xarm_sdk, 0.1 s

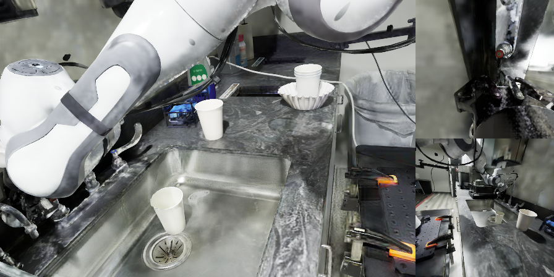R 834 285 63, 50 12 -86, -86 13 -49, 35. Camera 267 525 418, 40 -79 -47, -92 -37 -16
arm.set_servo_cartesian([834.2, 285.0, 63.4, -150.2, 9.7, -92.9])
arm.set_gripper_position(337)

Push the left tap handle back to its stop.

arm.set_servo_cartesian([802.1, 275.4, 83.1, -151.5, 9.1, -92.8])
arm.set_gripper_position(343)
